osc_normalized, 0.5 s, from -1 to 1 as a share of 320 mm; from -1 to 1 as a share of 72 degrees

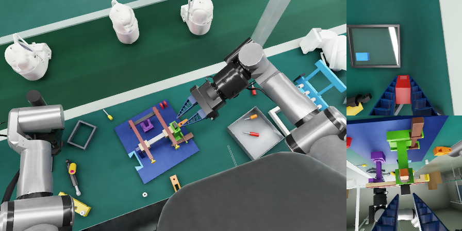R 360 -83 158, -19 84 -51, -98 -21 3, 26. L 466 361 16, 5 26 -97, 98 -19 0, 21. Camera 144 23 878, 31 -11 -94, -33 -95 0

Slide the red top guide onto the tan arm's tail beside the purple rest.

[0.000, 0.000, 0.000, 0.000, 0.000, 0.000, 0.49, 0.002, 0.001, 0.060, -0.001, 0.000, -0.001, 1.00]
